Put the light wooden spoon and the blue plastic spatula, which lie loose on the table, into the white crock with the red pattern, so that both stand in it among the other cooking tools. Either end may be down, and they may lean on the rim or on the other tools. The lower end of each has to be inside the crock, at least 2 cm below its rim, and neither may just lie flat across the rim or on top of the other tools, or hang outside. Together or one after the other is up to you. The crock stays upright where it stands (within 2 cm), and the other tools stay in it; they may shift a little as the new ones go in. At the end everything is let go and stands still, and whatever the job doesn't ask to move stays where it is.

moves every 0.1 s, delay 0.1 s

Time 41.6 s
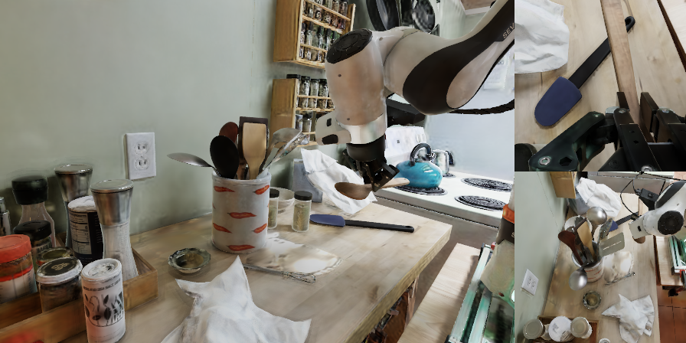C514 R570542410541577549547527416019e638420362

R487431497509538528490
R486431498508539528490
R484432499508539528490
R482432500508539528490
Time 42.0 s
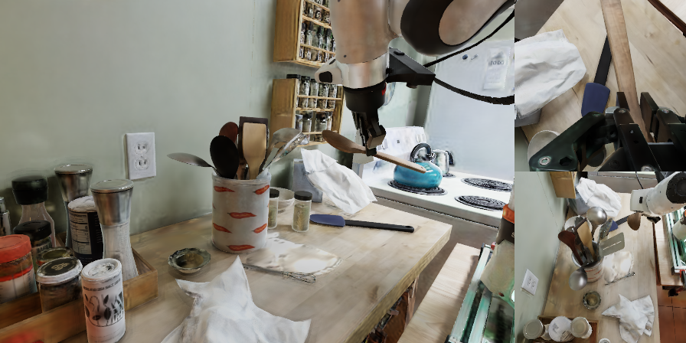C514 R564521409535583543503545411019e650423355

R480433500508539528490
R477435500508539528490
R474436501508539528490
R469439502508539527490
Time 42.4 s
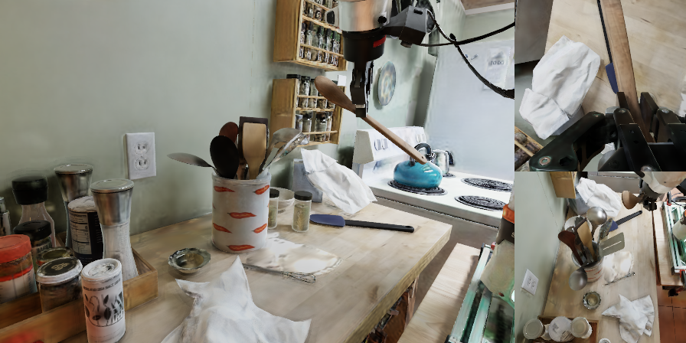C514 R557501410524588540454547424019e655425349

R465442503507539527490
R458447506507539527490
R453451508507539526490
R445459511507538526490
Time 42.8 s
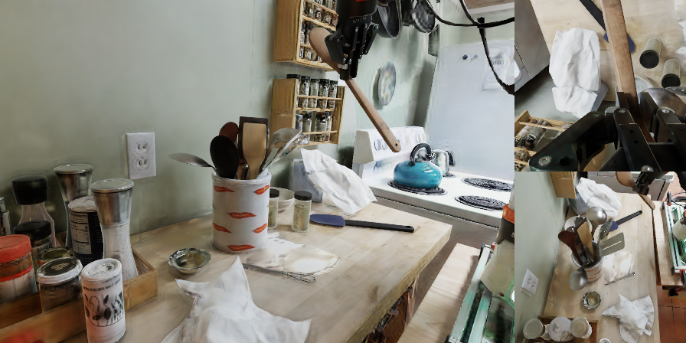C514 R547483412512589543417533455019e652426344

R437466514506538527490
R427476519506537528490
R420483524505537528490
R414494530505532524490
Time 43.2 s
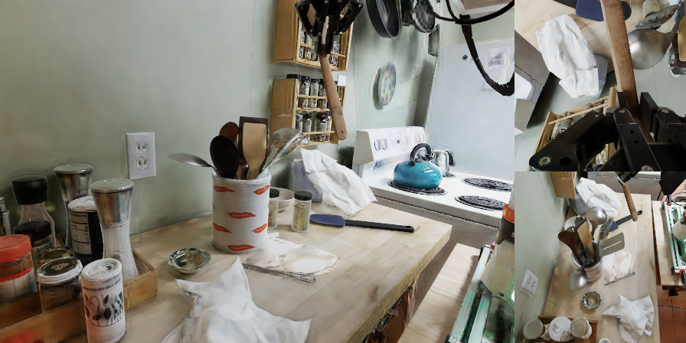C514 R531472416504587549401509494019e642425344

R410502535504527520490
R420510534501518514490
R430515531498510509490
R452511523496505505490
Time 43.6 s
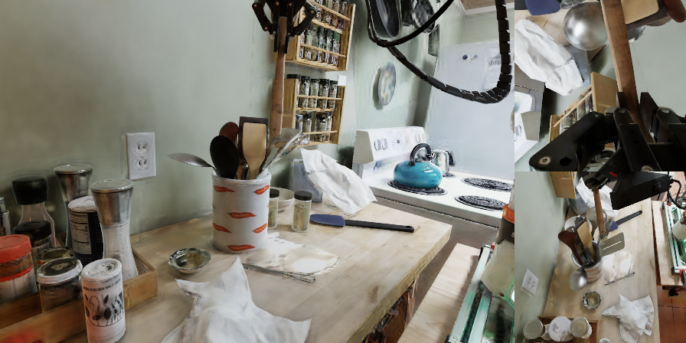C514 R510472424502583556403489520019e626422354

R469506514496502503490
R482501507497501502490
R491498503
R496497501
